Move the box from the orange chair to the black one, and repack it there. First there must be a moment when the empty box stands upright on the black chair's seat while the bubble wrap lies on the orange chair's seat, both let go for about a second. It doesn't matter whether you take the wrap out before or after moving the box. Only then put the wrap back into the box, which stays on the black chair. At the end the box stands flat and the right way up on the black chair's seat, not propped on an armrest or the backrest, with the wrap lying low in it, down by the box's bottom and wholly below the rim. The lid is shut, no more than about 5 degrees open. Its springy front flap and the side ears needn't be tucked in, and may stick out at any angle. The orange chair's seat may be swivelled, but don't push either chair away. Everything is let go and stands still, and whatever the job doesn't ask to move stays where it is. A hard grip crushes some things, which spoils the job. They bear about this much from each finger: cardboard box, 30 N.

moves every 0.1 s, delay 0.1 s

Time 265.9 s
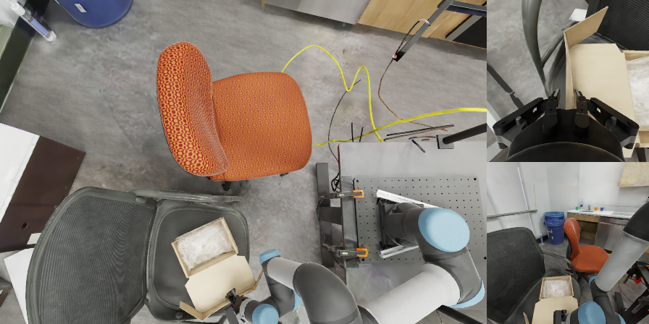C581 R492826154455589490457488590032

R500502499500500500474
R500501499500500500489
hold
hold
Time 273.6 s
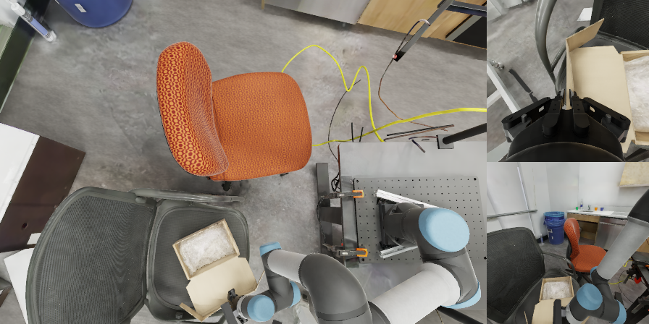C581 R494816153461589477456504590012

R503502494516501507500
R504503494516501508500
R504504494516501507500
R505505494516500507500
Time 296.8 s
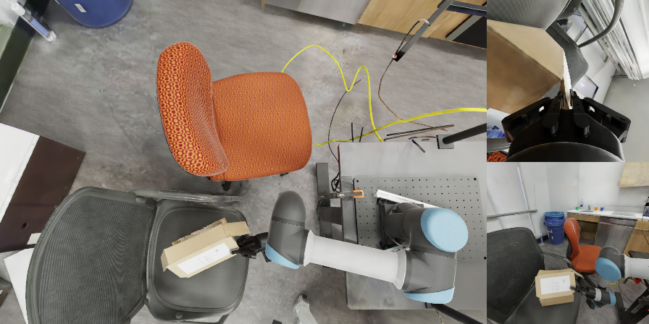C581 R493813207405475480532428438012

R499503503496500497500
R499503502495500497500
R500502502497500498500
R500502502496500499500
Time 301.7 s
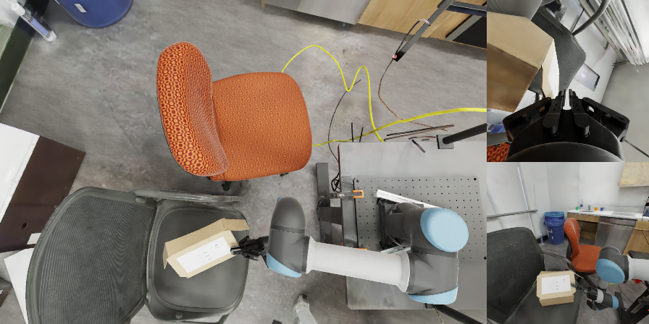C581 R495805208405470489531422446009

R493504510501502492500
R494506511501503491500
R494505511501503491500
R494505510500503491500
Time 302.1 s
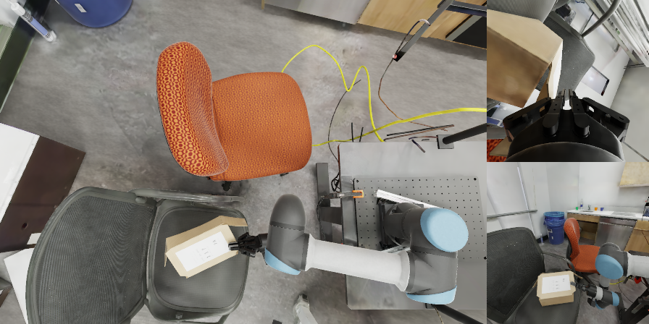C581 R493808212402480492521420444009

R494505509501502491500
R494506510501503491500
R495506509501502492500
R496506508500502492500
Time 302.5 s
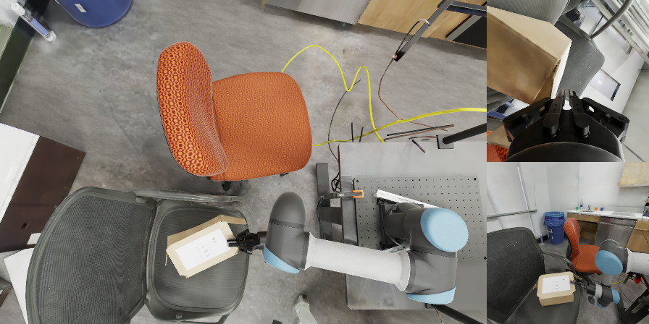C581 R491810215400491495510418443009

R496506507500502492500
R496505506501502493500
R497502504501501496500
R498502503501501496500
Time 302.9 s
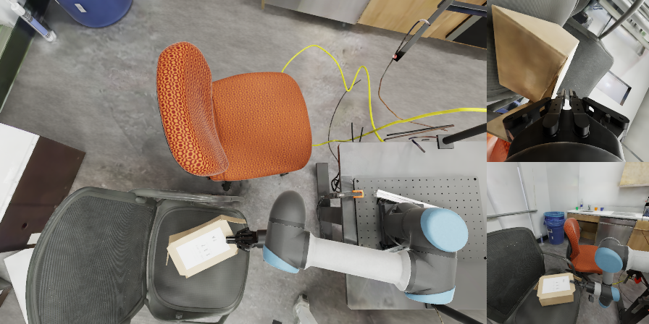C581 R490812217400501497501418443009

R498503503500501496500
R497504504500502495500
R497504503500501495500
R498503503501501495500
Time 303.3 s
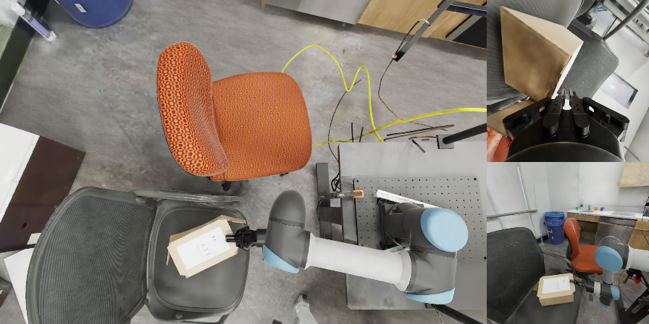C581 R489814219400506499496418443009

R498503502501501495500
R498502502501501497500
R498502502500501497500
R499501501
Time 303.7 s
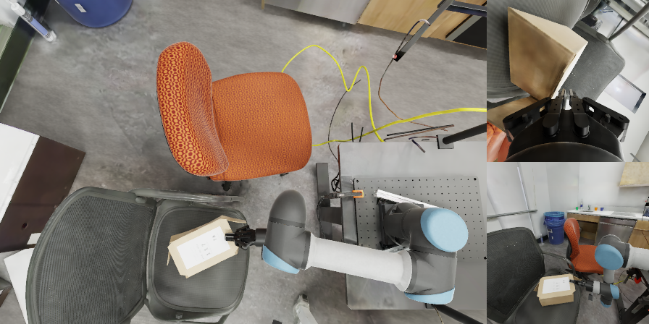C581 R489815220401511500491419442009

R499502501500501497500
R498502502
R498502502501501497500
R498501501
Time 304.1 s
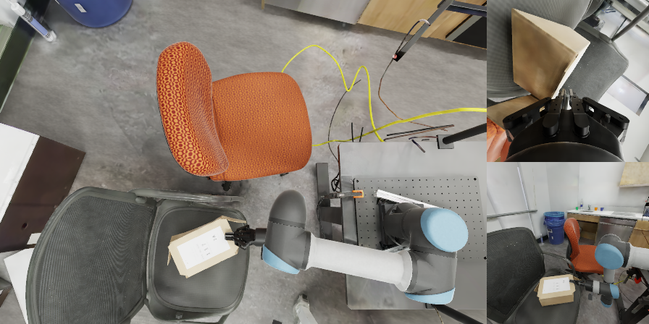C581 R489816220401514501488419442009

R499501501500501497500
R499502501
R499502501500500497500
R498502500501500498500
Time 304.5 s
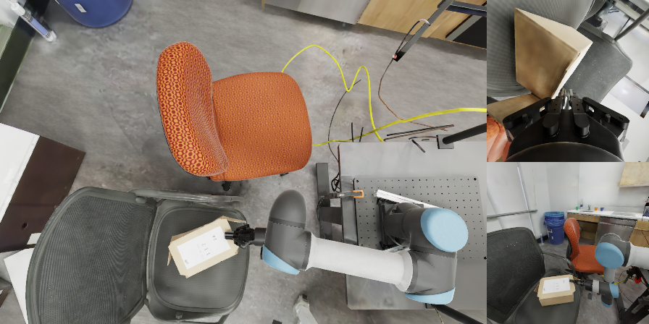C581 R488817221401517502485420442009

R499502500501500497500
R499502501500501498500
hold
hold
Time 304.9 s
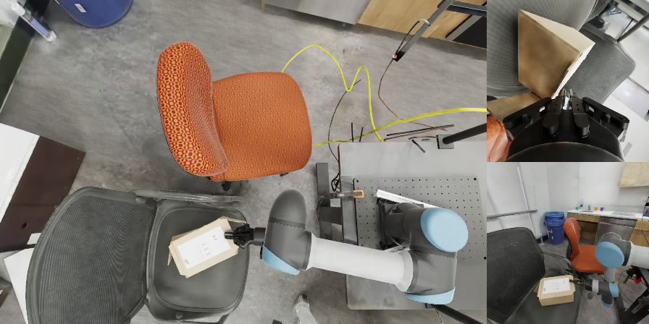C581 R488818222402520503482421442009

hold
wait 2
R498487499
R497474498500500502500
R494454497500500506508
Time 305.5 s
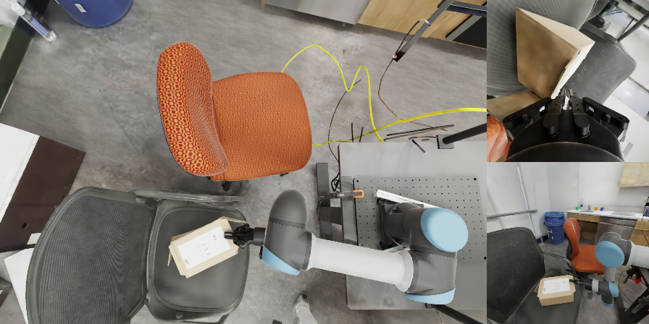C581 R488815222402520503482420442009

R493446496500500509508
R493449496500499509540
R495459497500499507540
R497478498500500504540
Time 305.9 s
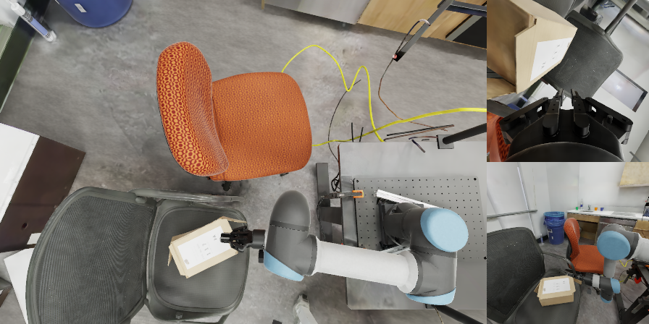C581 R485798220401511502490419442024

R499490500500500501540
R500500500500500500540
R500500500500500500529
R500500500500500500516
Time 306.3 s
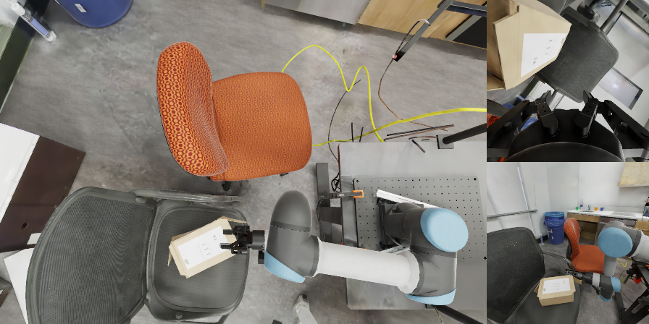C581 R485794220400508502492419442075

hold
hold
hold
hold
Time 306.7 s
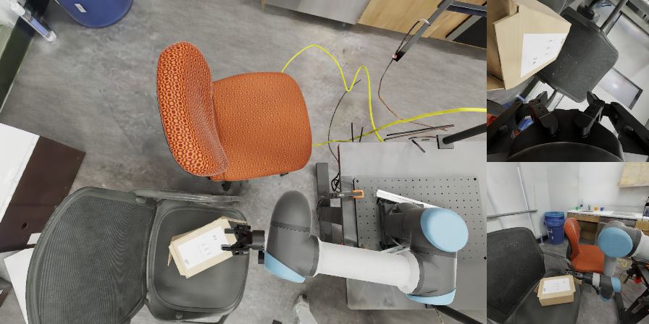C581 R485794220400509502492419442085

hold
hold
hold
hold
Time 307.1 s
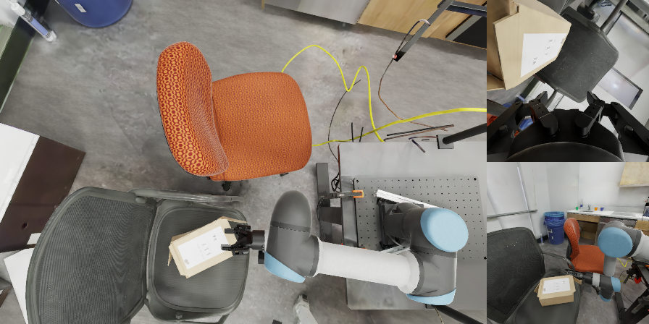C581 R485794220400509502492419442085

hold
hold
hold
hold
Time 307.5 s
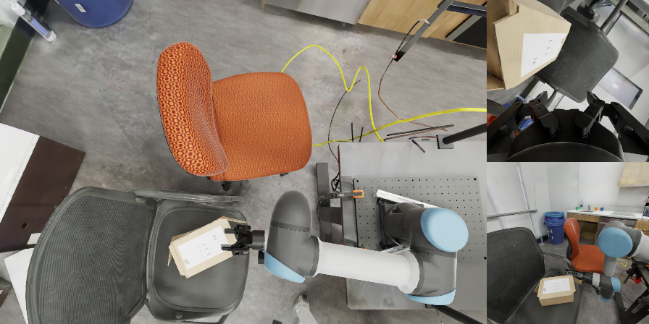C581 R485794220400509502492419442085

hold
hold
hold
hold
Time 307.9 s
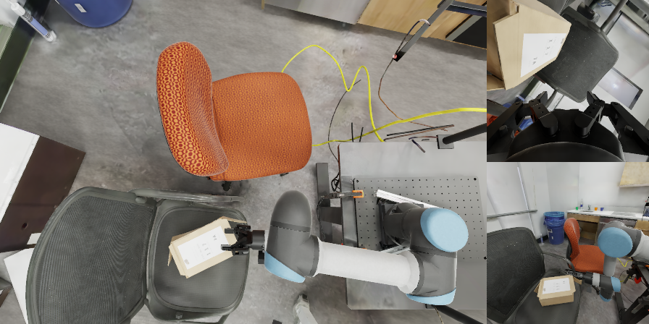C581 R485794220400509502492419442085

done
